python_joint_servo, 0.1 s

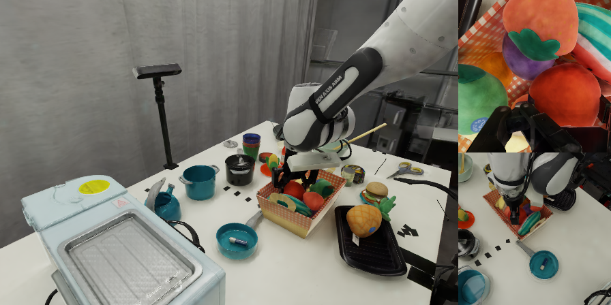R joints 1 43 -11 -104 14 146 21, 628 -113 71, 0 1 -100, 64 76 0, 68. Camera 355 531 563, 57 -69 -46, -77 -64 1
arm.servo_j([0.012, 0.750, -0.196, -1.821, 0.252, 2.551, 0.371])
arm.gripper.move(0.068)

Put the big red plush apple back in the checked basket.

arm.servo_j([0.012, 0.774, -0.197, -1.792, 0.248, 2.545, 0.372])
arm.gripper.move(0.028)
